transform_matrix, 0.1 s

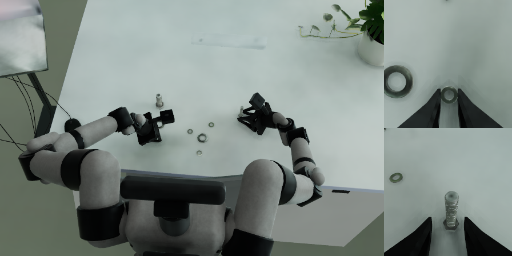R 546 -180 15, 38 80 -47, 90 -44 -1, 35. L 439 116 13, 13 -41 -90, -95 -31 0, 18. Camera -279 -49 1297, 51 3 -86, 6 -100 0
right matrix: 0.216 0.898 0.385 0.546 0.415 -0.441 0.796 -0.180 0.884 -0.012 -0.468 0.015; gripper: 0.035
left matrix: 0.277 -0.952 0.129 0.439 -0.860 -0.305 -0.408 0.116 0.428 0.002 -0.904 0.013; gripper: 0.018

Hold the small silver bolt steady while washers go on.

right matrix: 0.202 0.900 0.385 0.550 0.422 -0.435 0.795 -0.176 0.884 0.002 -0.468 0.015; gripper: 0.036
left matrix: 0.285 -0.950 0.131 0.438 -0.860 -0.313 -0.402 0.116 0.423 0.002 -0.906 0.010; gripper: 0.014
